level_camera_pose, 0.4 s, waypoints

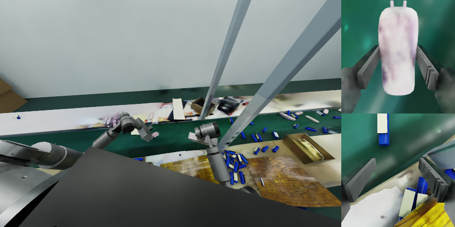R 251 647 329, 40 87 28, 86 -26 -43, 49. L -143 660 396, 32 93 20, 53 0 -85, 39. Base. Head 14 46. Camera 716, 0 72 70, 100 0 0
R563662332540587528586474457049 L464665349532593520553500415039 B500500500 E500500

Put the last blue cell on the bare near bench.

R563666344539587531587477455050 L464665349532593520553500415000
